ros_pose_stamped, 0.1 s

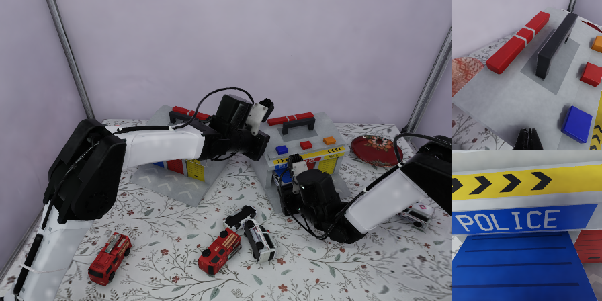R 406 -113 40, 86 26 -43, 28 -96 -3, 39. L 475 -43 149, 62 -59 -52, -69 -73 0, 0. Camera -173 39 657, 77 2 -64, 2 -100 -1
right_pose: {position: {x: 0.4059, y: -0.1129, z: 0.0399}, orientation: {x: -0.838, y: -0.111, z: -0.527, w: 0.085}}
right_gripper: {position: 0.0388}
left_pose: {position: {x: 0.4750, y: -0.0434, z: 0.1490}, orientation: {x: 0.809, y: -0.321, z: 0.457, w: 0.182}}
left_gripper: {position: 0.0000}

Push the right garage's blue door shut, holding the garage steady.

right_pose: {position: {x: 0.4164, y: -0.1027, z: 0.0423}, orientation: {x: -0.828, y: -0.117, z: -0.538, w: 0.101}}
right_gripper: {position: 0.0000}
left_pose: {position: {x: 0.4772, y: -0.0446, z: 0.1193}, orientation: {x: 0.809, y: -0.322, z: 0.457, w: 0.180}}
